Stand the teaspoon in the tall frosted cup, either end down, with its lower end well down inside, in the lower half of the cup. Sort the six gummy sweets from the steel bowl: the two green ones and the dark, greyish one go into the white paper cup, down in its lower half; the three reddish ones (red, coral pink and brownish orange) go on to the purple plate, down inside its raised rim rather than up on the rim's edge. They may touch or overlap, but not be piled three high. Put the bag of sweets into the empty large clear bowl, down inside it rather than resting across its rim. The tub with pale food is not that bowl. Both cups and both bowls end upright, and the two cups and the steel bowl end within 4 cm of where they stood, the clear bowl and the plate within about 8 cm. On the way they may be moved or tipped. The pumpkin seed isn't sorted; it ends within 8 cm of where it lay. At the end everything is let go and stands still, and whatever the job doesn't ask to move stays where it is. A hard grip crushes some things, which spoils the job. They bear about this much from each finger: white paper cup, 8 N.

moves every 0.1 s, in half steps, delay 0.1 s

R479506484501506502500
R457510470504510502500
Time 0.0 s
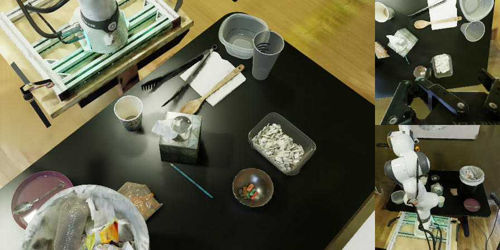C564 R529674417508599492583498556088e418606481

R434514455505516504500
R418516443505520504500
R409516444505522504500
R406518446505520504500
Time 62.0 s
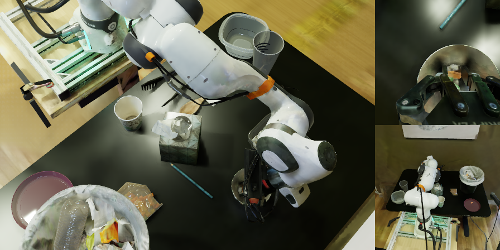C564 R534791337456590507506495600032e478689405

R481504504496500505500
R482504506496500505500
R484504505496500505500
R484504505496500505500
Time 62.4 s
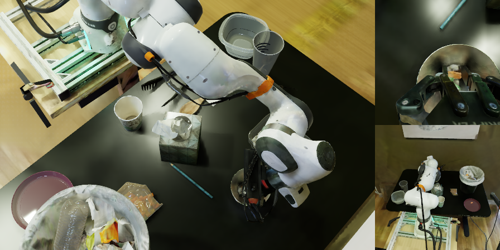C564 R534791337457590507506495600032e478688405

R484504505496500505500
R484504505496500505500
R484504505496500505500
R485504506
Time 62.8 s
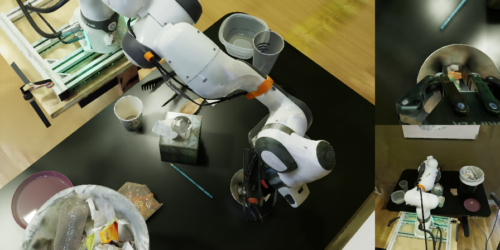C564 R533791336456590506507497600032e477687405

R490504511
R494504513
R498504513
R502504511
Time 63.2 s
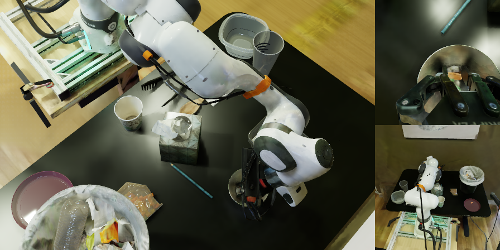C564 R532791336455589504506498600032e477685404

R502506508
R504506507
R504506507
R504506507502500499468
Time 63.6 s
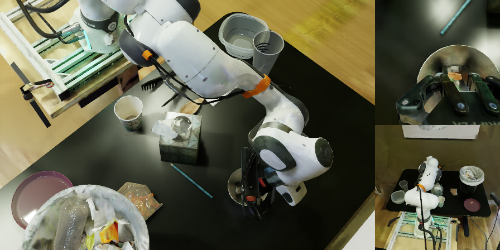C564 R531791337455589504506498600032e476684404

R504506507502500499468
R505504504502500499470
R505502501502500499479
R505502501502500499479
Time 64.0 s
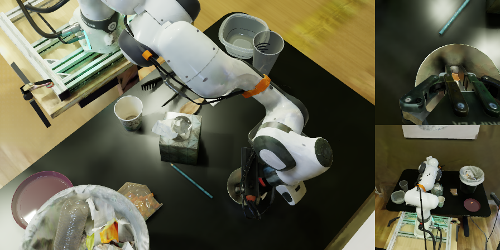C564 R531792338454589504506498600021e476684404

R505502501502500499479
R505502501
R505502501
R505502501
R504502500
R515480498
R526458497
R536438495500500488490
R542420492498500480490
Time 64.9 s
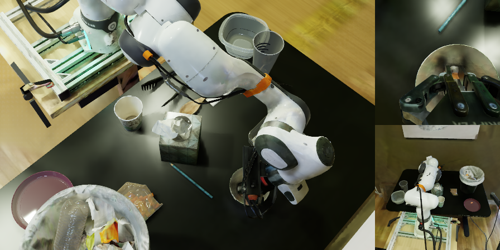C564 R534790338457590505506498600021e476683404

R537420492496500470490
R528422493496500461490
R513430499495500456490
R501438506496500454490
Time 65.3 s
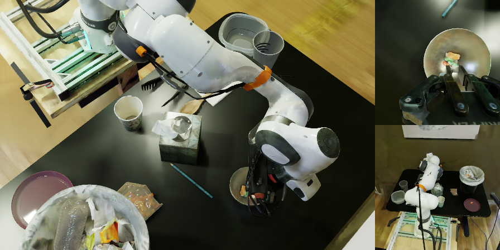C564 R543782335472596502505499600021e472676402

R495442515496500454490
R490446519494500455490
R484458523496502470490
R476470526498502485490
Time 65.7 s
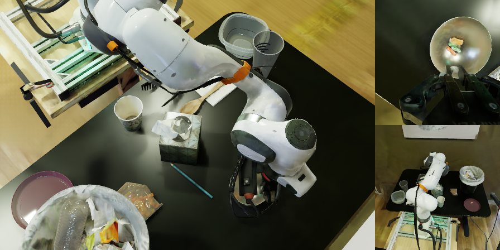C564 R547776333500600499504501600021e459662397

R476480523
R482484517
R485484511
R485484506
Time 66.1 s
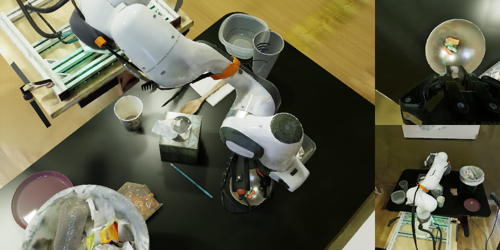C564 R546775336502600500504500600021e455658396

R484484500
R485488497
R488494495
R494500497
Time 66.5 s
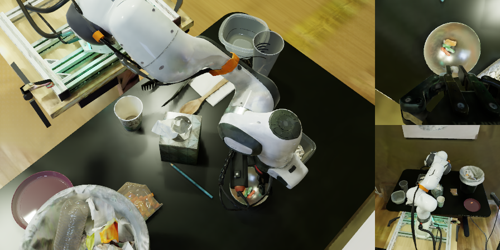C564 R545773336502600500505500600021e454655397

R500504500
R504506500
R506504499
R506502499
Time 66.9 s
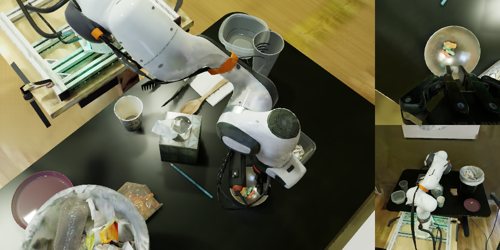C564 R544773337501600499505501600021e454654397

R506502499
R506502499
R505502497
R505502497
R505502497
R504502495
R504502495
R502502496
R502504496
R501504497
R502504499
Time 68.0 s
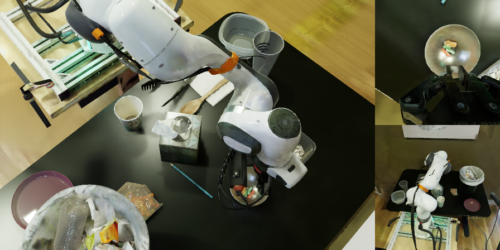C564 R544773336502600499505501600021e454655397

hold
hold
hold
hold
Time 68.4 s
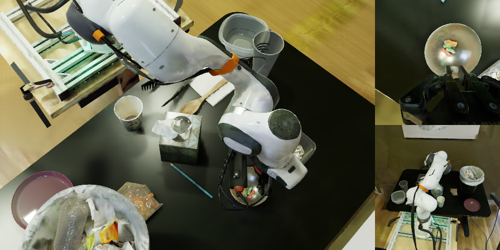C564 R545773336502600499505501600021e454654398

hold
R475480512501502502490
R455460526501506502490
R434442538501508502490
R417426553501510502490
R409420562500510500490
R408422568500510500490
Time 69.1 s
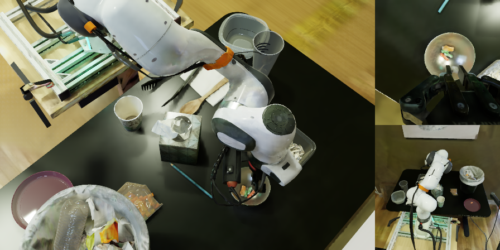C564 R539768338501600500508500600021e450649399

R405430571498510501490
R404436574498510501490
R404442577498510501490
R403444575498510501490
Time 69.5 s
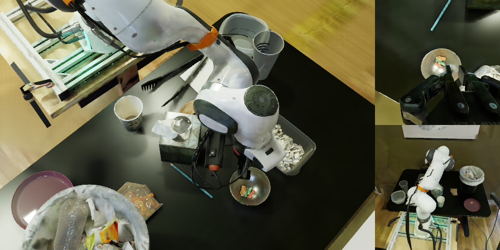C564 R528758345502600500514500599021e441635405

R401446576498510501490
R400448574498510501490
R398452575498510501490
R397456574497508502490
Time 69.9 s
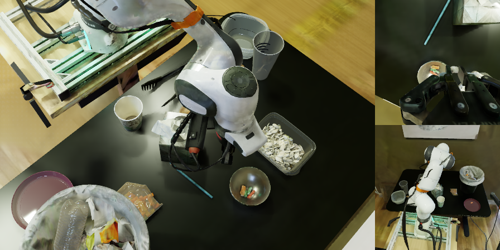C564 R519752351502600500519499598021e435626413

R394462573497508502490
R393466574495506503490
R390472573496506505490
R389476572494506506490
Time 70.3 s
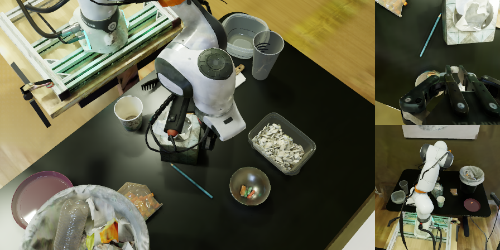C564 R508746358504600501524498597021e431617424

R386480571494506506490
R385484569492506507490
R380490568492506509490
R378496564490506511490
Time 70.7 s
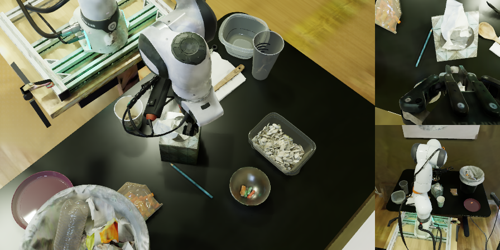C564 R496742368506600503529495596021e433609442

R374502562490506511490
R375506559488508512490
R374512557490508511490
R378516557490508511490e522498614
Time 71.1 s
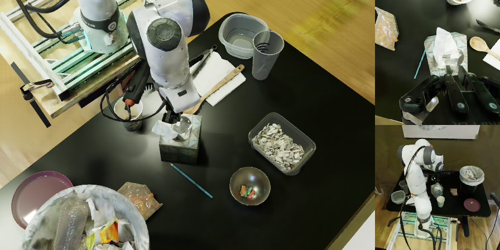C564 R485742375505600503533496594021e438606457

R383520557492508509490e513500599
R386526559493508508490
R391532559492508507490
R393536558494508506490
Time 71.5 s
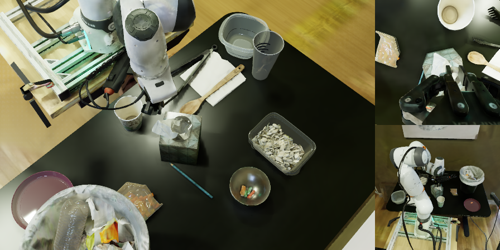C564 R472745382503600502537497593021e439606467

R394542557494508506490
R395544559494508506490
R400552556494508506490
R405558555496506505490
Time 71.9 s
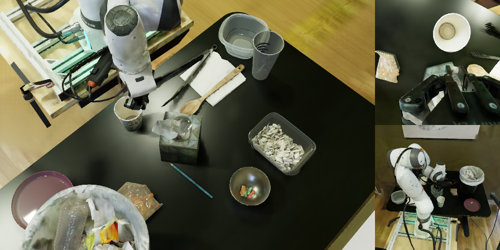C564 R460750388503600501542498591021e439606472

R419566547497504506490
R434574538499504505490
R454560529
R468562521
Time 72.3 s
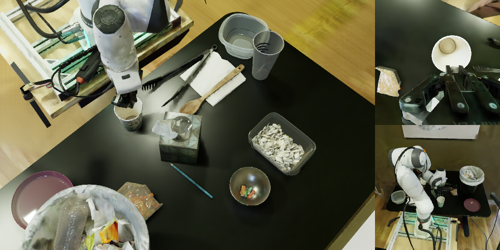C564 R451758393502600498545501589021e438606469

R477562516
R480560514
R484550516
R489544518
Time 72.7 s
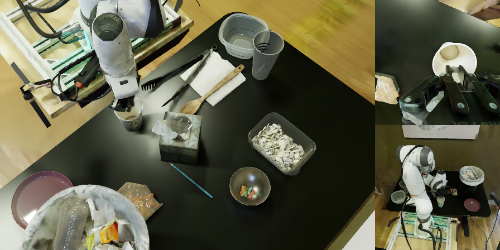C564 R449764393501600498545501589021e436606458

R491538517
R493534516
R493532516
R498532517
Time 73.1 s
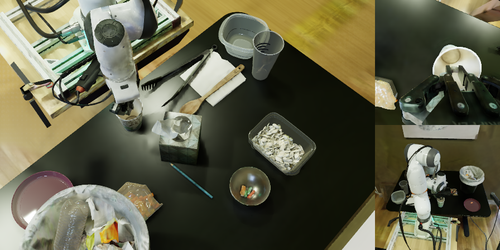C564 R448769393499600499544502590021e431607449

R500530516
R504530514
R508522514
R511516515
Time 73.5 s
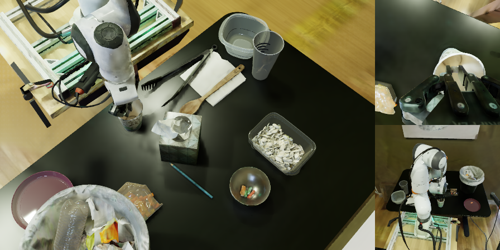C564 R446772394499600498545502589021e425608442

R510510513501500497516
R508506514501500497516
R506504515501500497516
R505502516501498497509
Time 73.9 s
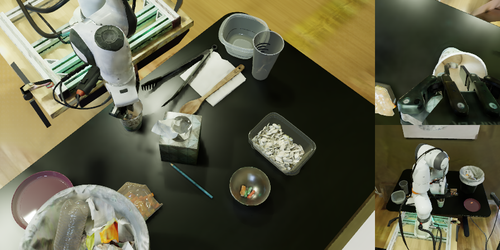C564 R447773394500600499545501589031e424609439

R505502516
R502502515
R500500512
R498500508
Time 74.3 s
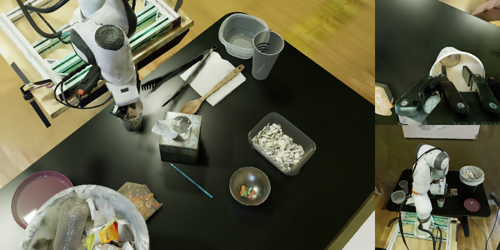C564 R448774395501600499544500590036e424609438

hold
hold
hold
hold
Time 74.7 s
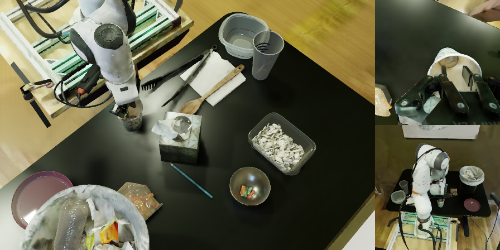C564 R448774396501600499545500590036e424609439

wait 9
R505488493
R499468498
R496438500
R497410502500498504509e601472693
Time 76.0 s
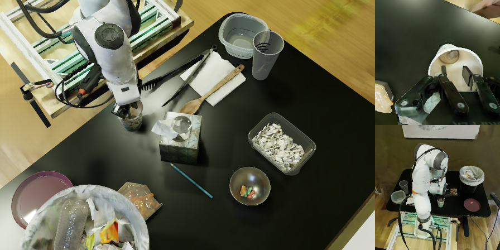C564 R450772394502600499546500589036e425609441

R502384503501496506509e598476732
R531378494501496506507e586484716
R565378481500494504500e569492686
R589392467499492503500
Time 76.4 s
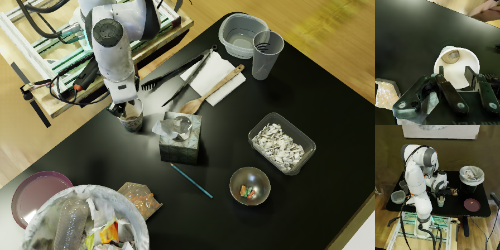C564 R449763392499600500547501588045e435606456

R589420462502492503500
R587448463505498501500
R589464462510500501500
R589472458511500503500
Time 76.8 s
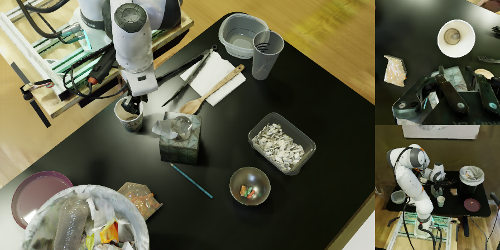C564 R462749385495600495543506590045e441606471

R591476454513502502500
R596482451513502499500
R599486452513502499500
R603492450515502498500
